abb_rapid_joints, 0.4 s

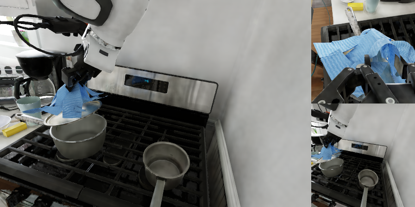R joints -24 3 -16 -110 30 87 43, 443 -189 301, 2 64 -77, 100 2 4, 43. Camera 123 -601 486, 83 34 -43, 42 -90 11
MoveAbsJ [-23.7,3.3,-16.2,-109.8,30.2,87.0,43.3], vmax, fine, tool0;
g_MoveTo 42.8;

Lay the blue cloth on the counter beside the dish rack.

MoveAbsJ [-23.3,2.1,-15.8,-109.4,29.1,84.8,45.7], vmax, fine, tool0;
g_MoveTo 3.6;
